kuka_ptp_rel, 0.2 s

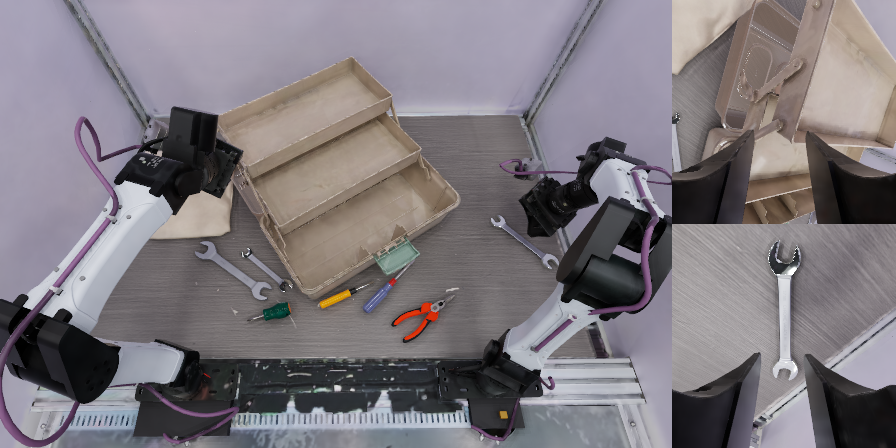R joints -30 105 79 -57 -20 -70, 320 -458 87, 27 24 -93, 66 -75 0, 42. L joints -18 79 75 -42 -21 -74, 373 214 251, 73 13 -68, 64 -48 60, 49. Camera -112 -5 864, 49 1 -87, -1 -100 -1

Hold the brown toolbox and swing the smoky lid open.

R: PTP_REL {A1 0.00, A2 0.00, A3 0.00, A4 0.00, A5 0.00, A6 -0.05}
R: GRIP(41.6)
L: PTP_REL {A1 0.02, A2 0.22, A3 0.28, A4 -0.25, A5 -0.09, A6 0.07}
L: GRIP(48.1)
